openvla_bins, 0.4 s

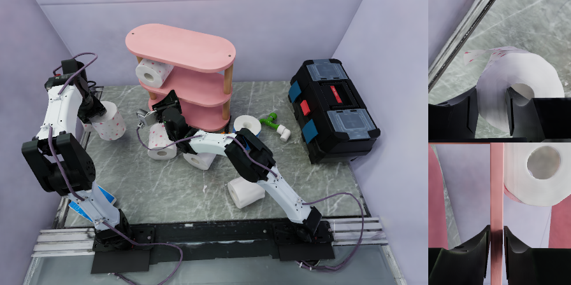R -169 -187 915, -36 -79 49, 0 -53 -85, 16. L -442 -90 861, -36 16 92, 71 -59 38, 32. Camera 860, 1 -53 -85

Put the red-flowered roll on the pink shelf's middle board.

128 128 127 129 128 129 0 128 128 128 128 128 128 0
